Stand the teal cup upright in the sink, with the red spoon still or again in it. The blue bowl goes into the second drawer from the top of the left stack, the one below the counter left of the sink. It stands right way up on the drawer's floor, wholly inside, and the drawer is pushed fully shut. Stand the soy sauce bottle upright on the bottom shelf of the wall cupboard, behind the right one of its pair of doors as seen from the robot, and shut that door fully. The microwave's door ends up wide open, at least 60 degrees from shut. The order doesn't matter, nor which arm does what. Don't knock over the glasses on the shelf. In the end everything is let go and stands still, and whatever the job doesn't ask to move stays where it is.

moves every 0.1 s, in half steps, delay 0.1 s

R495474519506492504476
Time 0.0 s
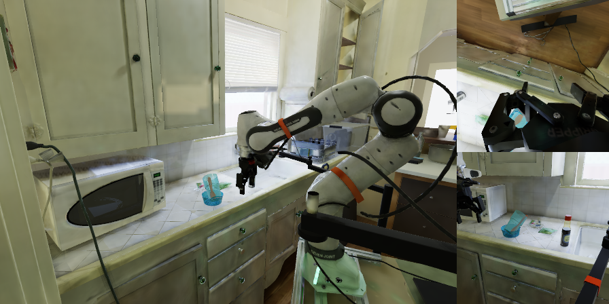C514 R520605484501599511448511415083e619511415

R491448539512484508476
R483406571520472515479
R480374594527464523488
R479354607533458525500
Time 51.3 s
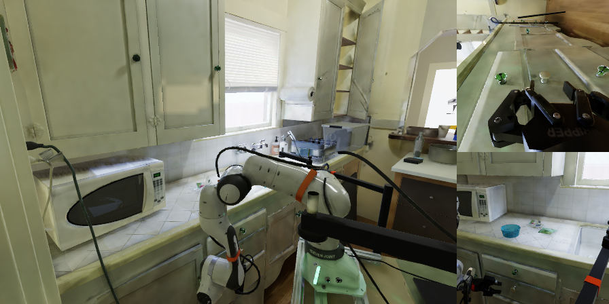C514 R512709511541516590488599488059e505580449

R545520574
R548524571
R545526563
R532520538
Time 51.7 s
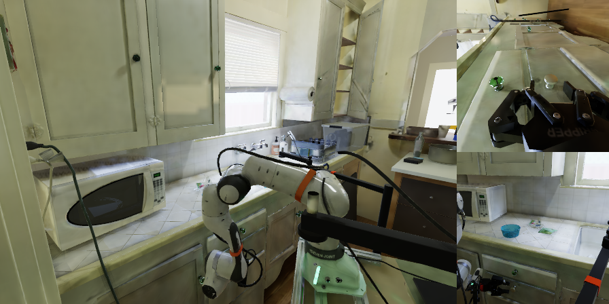C514 R517710523541515590488599489059e506581453

R520516515
R511514500496500502460
R507512495496500502460
R507512495496500502460
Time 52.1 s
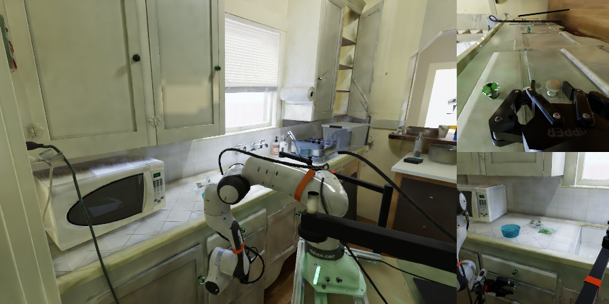C514 R520711526541515590488599489047e507582456

R507508495498500501460
R507504497500500500461
R508496499502502499469
R526496480502502499468
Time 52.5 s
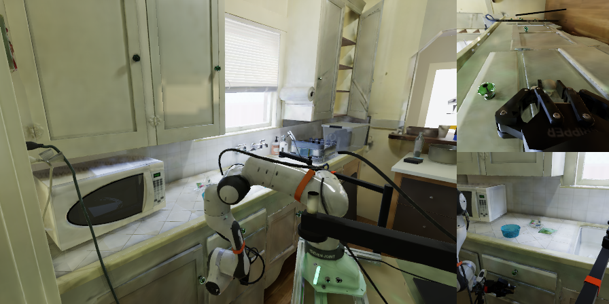C514 R519712526541517590487598487031e507582456

R546496460502502499468
R570496435
R590496412
R603496400
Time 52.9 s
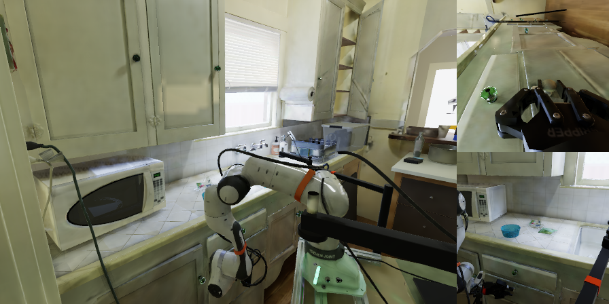C514 R524712521540516590487598488031e506582454

R607496394
R607496394
R606496397499506498490e492500456
R602496399499506498490e493502455
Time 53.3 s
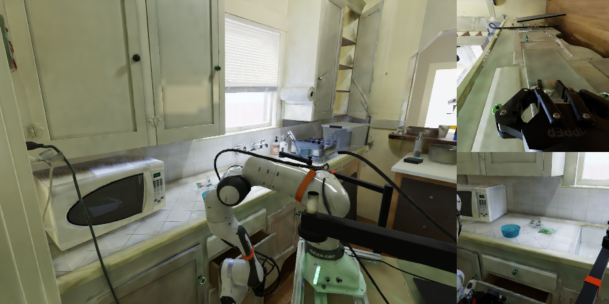C514 R536712509539516591487598488031e505582450

R601496401499506498490
R594496406499506498490
R587496414499506498490
R561494440499506498490
